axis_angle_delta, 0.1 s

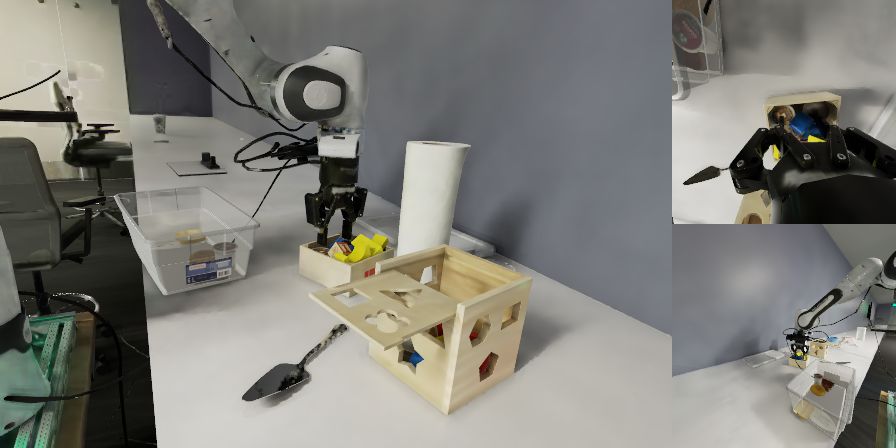R 552 68 73, -2 0 -100, 96 28 -2, 60. Camera 209 -628 359, 42 85 -31, 90 -43 5

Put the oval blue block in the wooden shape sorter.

position: 0.2 0.2 -1.0; rotation: 0.08 -0.70 0.71 1.2; gripper: 6.0
